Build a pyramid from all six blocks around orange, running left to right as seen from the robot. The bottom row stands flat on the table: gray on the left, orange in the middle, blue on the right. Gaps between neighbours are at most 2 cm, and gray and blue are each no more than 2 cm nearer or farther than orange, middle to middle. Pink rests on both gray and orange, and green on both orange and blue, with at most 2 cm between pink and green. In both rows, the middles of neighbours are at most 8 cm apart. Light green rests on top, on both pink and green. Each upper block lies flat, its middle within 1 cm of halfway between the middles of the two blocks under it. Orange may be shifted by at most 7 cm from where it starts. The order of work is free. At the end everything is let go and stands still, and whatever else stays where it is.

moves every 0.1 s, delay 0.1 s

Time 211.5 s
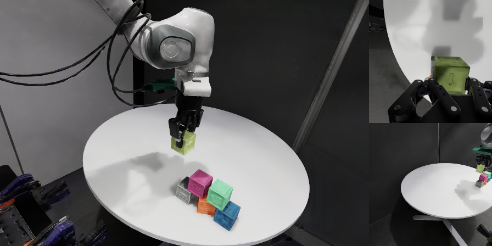C527 R512584373501600499560501580049e417462326

R536508476502497501490
R531508480502497501490
R530508481502498502490
R527508484502498502490
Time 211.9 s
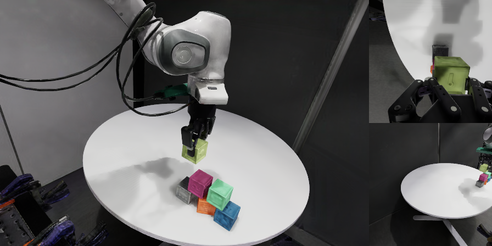C527 R520586366501600498560501580049e421464327

R526508485502498501490
R524508487503498501490
R520507490503497501490
R517507492503497501490
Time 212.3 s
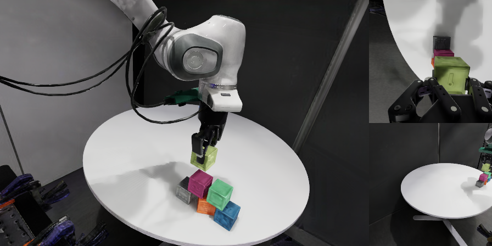C527 R526587361500600498560501580049e425466327

R515506494502498501490
R513506495502498501490
R512505496502498501490
R512505496503498501490
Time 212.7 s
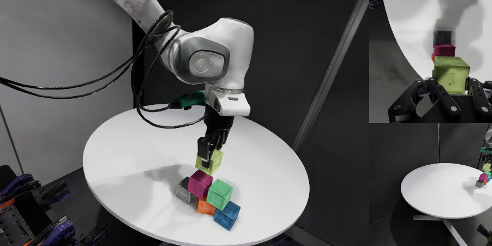C527 R529588359500600498560501580049e427468327

R512505495503498501490
R511505495503498501490
R509505497502498501490
R506504499502498501490
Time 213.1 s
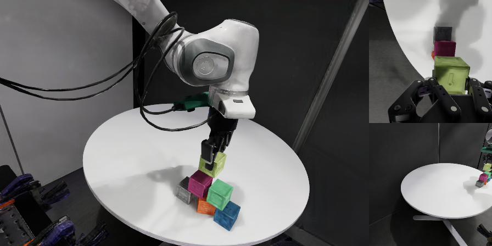C527 R531588357500600498560501580049e428468328

R505504501503498501490
R504504501503498501490
R504504501503498501490
R504503500
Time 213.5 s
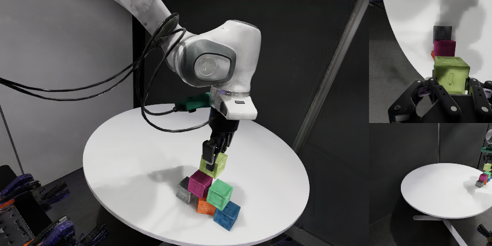C527 R532588357500600499559501581049e429469328

R503502500
R501501501
R500500502
R499500502
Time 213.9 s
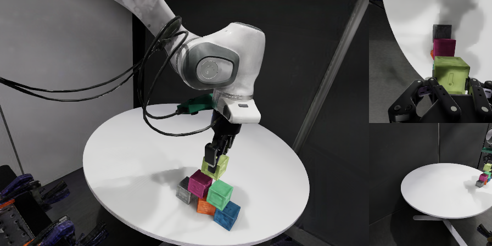C527 R533589357499600501558500581049e430469328

hold
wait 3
R501508499
R503517498
R503526498
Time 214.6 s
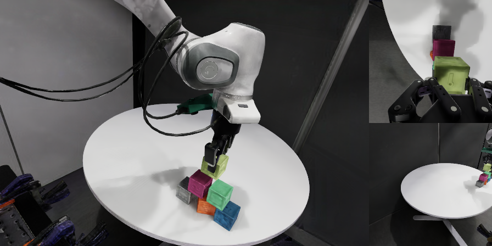C527 R532590357498600501558500581049e431470328

R504532498
R505526500
R504517500
R504508501
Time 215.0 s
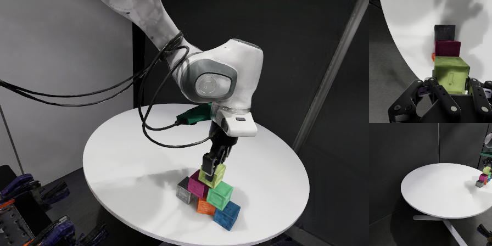C527 R532598356497600500559502581049e433472329

R504501501500499497490
R504499501500499497490
R504499501
R504500501
R504501501
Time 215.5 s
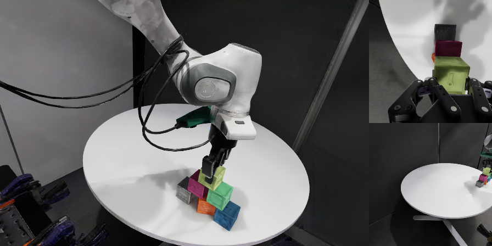C527 R532598356498600500558501581049e434473330

R502502501500499498539
R501503500500500499539
R500502499500500499539
R500501499500500499531
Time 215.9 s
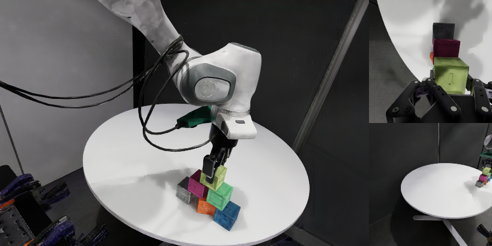C527 R533598357499600501558500581066e434473330

R497492498500500499521
R495483497500500499512
R494467497
R494453496
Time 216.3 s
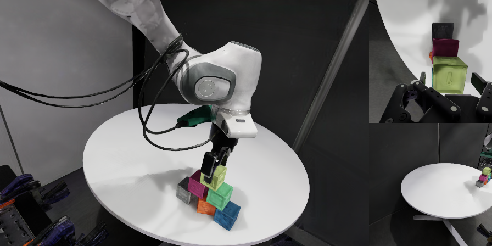C527 R534596357500600501558499581088e432472329

R494449496
R496450496
R495461497
R495473496497501501500
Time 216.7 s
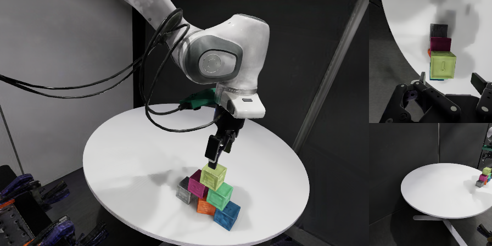C527 R535582358501600503557497582088e429468326

R494486496497501501500
R494494495496502501500
R494497495496502501500
R494498495496502501500
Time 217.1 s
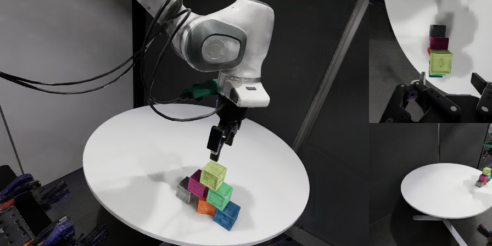C527 R534579358501600503556497582088e427467325

R494497496497502501500
R495497496497502501500
R495497497498502501500
R497497498
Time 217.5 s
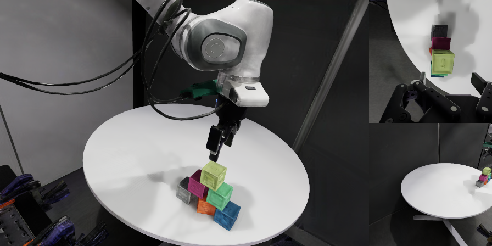C527 R534579357500600501557499582088e427467325

R498498499
R499498499
hold
hold
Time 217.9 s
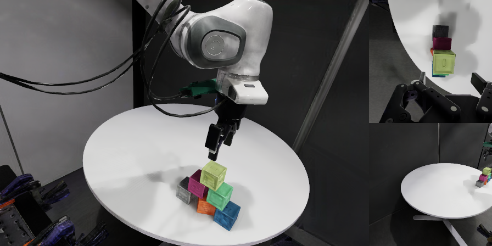C527 R533578356499600501558500581088e426466325

hold
hold
hold
hold
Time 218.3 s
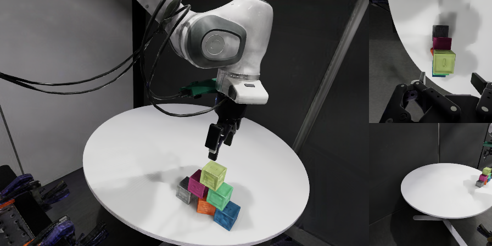C527 R533578356499600501558500581088e426466325

hold
hold
hold
hold
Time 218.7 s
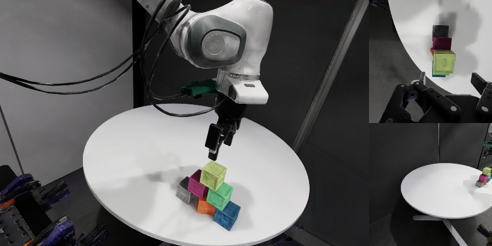C527 R533578356499600501558500581088e426466325

hold
hold
hold
hold
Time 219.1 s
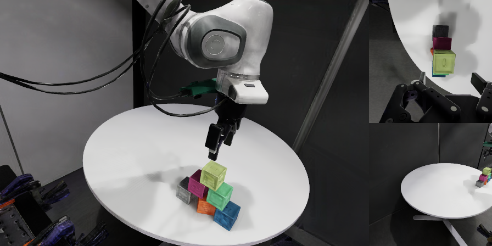C527 R533578356499600501558500581088e426466325

done
